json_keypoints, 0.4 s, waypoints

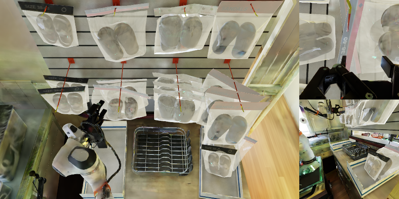R 579 234 633, 93 -38 -2, -3 -1 -100, 64. Camera -16 2 1504, 59 2 -80, 3 -100 0
{"arm": {"points": [467.6, 279.4, 635.7, 579.9, 234.8, 675.3, 577.7, 233.7, 591.4]}}

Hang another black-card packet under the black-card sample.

{"arm": {"points": [410.1, 256.5, 608.9, 516.2, 198.2, 648.0, 515.4, 201.1, 564.0]}}
